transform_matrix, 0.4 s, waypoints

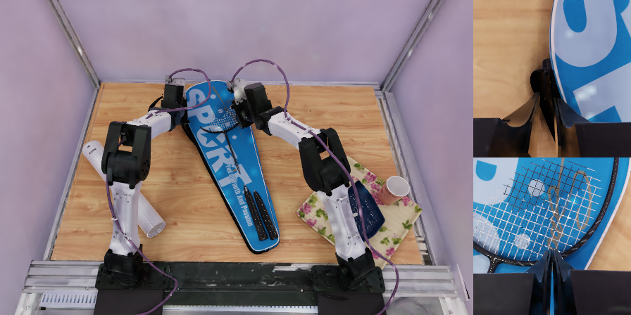R 547 12 50, 62 50 -61, 63 -78 1, 0. L 569 227 20, 72 3 -69, 3 -100 -1, 12. Camera -162 14 982, 50 0 -86, 1 -100 1
right matrix: 0.467 0.631 0.619 0.547 0.388 -0.776 0.498 0.012 0.795 0.007 -0.607 0.050; gripper: 0.000
left matrix: 0.689 0.031 0.724 0.569 0.014 -0.999 0.030 0.227 0.725 -0.010 -0.689 0.020; gripper: 0.012

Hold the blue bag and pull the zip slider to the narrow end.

right matrix: 0.501 0.631 0.592 0.539 0.402 -0.776 0.487 0.011 0.767 -0.006 -0.642 0.040
left matrix: 0.682 0.033 0.731 0.574 0.015 -0.999 0.031 0.229 0.732 -0.010 -0.682 0.024; gripper: 0.010
